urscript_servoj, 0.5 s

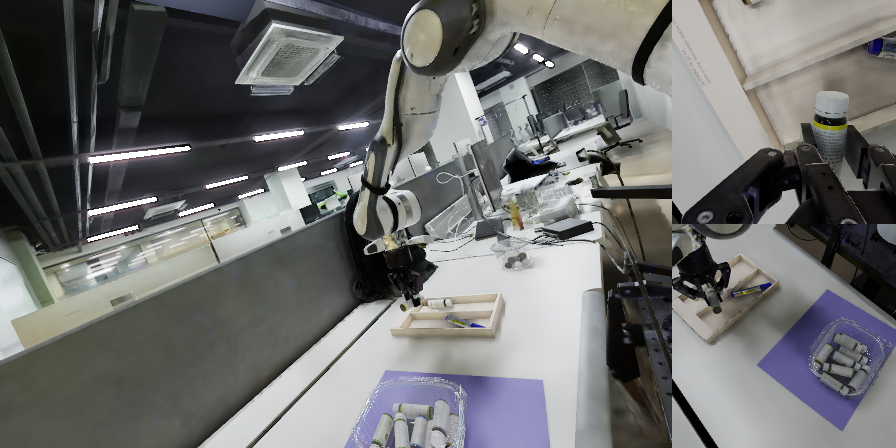R joints -15 36 -2 -106 12 140 -98, 611 -178 88, 1 8 -100, -94 33 2, 23. Camera 138 466 434, 71 -70 -6, -67 -64 -38
servoj([-0.2613, 0.6368, -0.0391, -1.8448, 0.2069, 2.4475, -1.7076])
rq_move(184)

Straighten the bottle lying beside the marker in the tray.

servoj([-0.2735, 0.6975, -0.0873, -1.7392, 0.5026, 2.2162, -0.9464])
rq_move(255)
